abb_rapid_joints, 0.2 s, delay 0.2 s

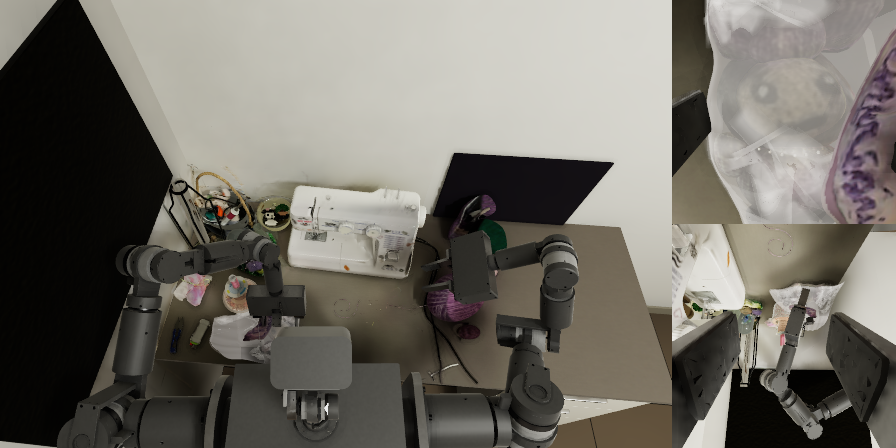R joints 153 -65 78 102 95 -110 -20, 337 -266 292, 6 77 -64, -100 9 0, 48. L joints -26 97 60 -76 19 -60 -35, 299 128 43, -29 0 -96, 2 100 -1, 85. Camera -88 -33 1230, 53 0 -85, -1 -100 0
T_ROB_R: MoveAbsJ [152.5,-64.6,78.2,102.4,95.3,-109.9,-20.0], vmax, fine, tool0;
T_ROB_R: g_MoveTo 48.4;
T_ROB_L: MoveAbsJ [-26.0,97.3,59.9,-76.3,19.4,-60.2,-35.3], vmax, fine, tool0;
T_ROB_L: g_MoveTo 85.0;

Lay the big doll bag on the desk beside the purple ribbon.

T_ROB_R: g_MoveTo 47.7;
T_ROB_L: MoveAbsJ [-23.8,97.9,60.8,-75.1,19.8,-59.1,-34.5], vmax, fine, tool0;
T_ROB_L: g_MoveTo 42.8;
